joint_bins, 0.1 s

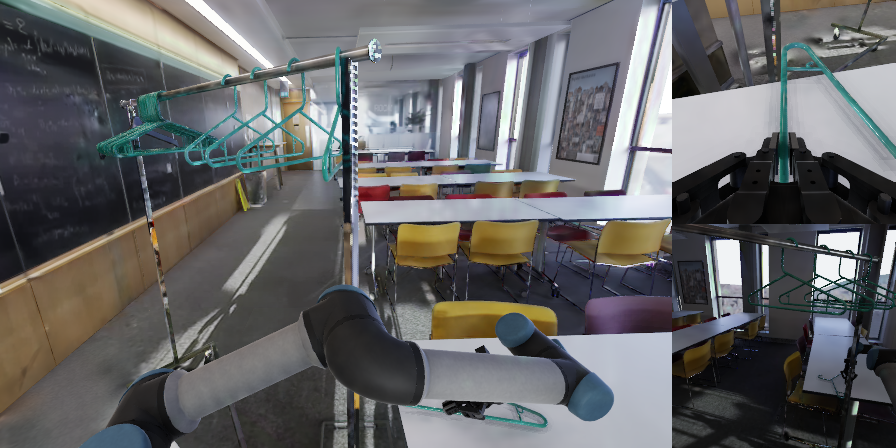R joints -211 -21 34 -54 -74 -166, 674 -170 37, -47 61 -63, 79 61 -1, 9. Camera 37 -504 723, 61 74 -28, 77 -64 -3

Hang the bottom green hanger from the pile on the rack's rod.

128 128 128 128 128 128 1
